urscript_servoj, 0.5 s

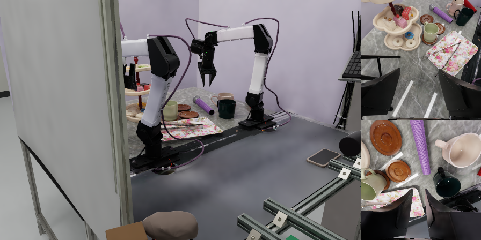R joints 24 86 76 -68 19 54, 273 -215 177, 34 -22 -91, -53 -85 1, 30. L joints 26 73 66 -77 70 83, 249 269 250, 44 -83 -35, -88 -47 0, 85. Camera -881 879 583, 73 -58 -36, -62 -78 0
servoj([0.4148, 1.4944, 1.3204, -1.1867, 0.3372, 0.9384]) # right
rq_move(167) # right
servoj([0.4485, 1.2670, 1.1453, -1.3516, 1.2153, 1.4498]) # left
rq_move(6) # left

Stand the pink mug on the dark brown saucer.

servoj([-0.1871, 1.2856, 0.9996, -0.9452, 0.1239, 0.2862]) # right
rq_move(153) # right
rq_move(3) # left
